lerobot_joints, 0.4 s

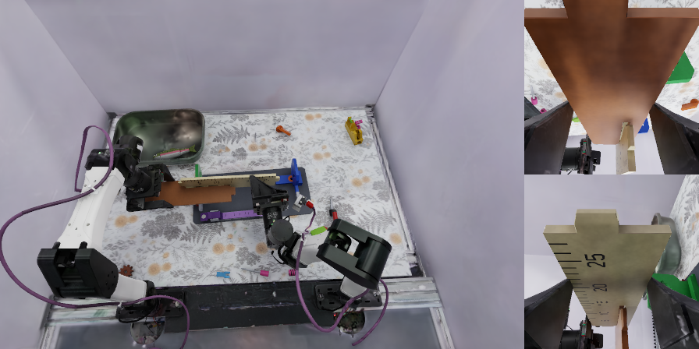R joints 57 99 27 80 51 83, 311 -29 193, 99 10 10, 10 0 -100, 80. L joints -2 90 84 -78 7 -94, 295 237 183, 11 -14 -99, 99 4 10, 80. Camera -81 -27 966, 48 -3 -88, -4 -100 1
{"right_j1.pos": 56.6, "right_j2.pos": 98.9, "right_j3.pos": 26.8, "right_j4.pos": 80.4, "right_j5.pos": 50.8, "right_j6.pos": 83.5, "right_grip.pos": 85, "left_j1.pos": -2.4, "left_j2.pos": 89.7, "left_j3.pos": 83.9, "left_j4.pos": -77.8, "left_j5.pos": 7.4, "left_j6.pos": -94.3, "left_grip.pos": 85}

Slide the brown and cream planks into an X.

{"right_j1.pos": 54.8, "right_j2.pos": 96.7, "right_j3.pos": 24.3, "right_j4.pos": 80.3, "right_j5.pos": 48.5, "right_j6.pos": 83.8, "right_grip.pos": 42, "left_j1.pos": -2.4, "left_j2.pos": 90.5, "left_j3.pos": 84.9, "left_j4.pos": -79.0, "left_j5.pos": 8.0, "left_j6.pos": -93.7, "left_grip.pos": 41}
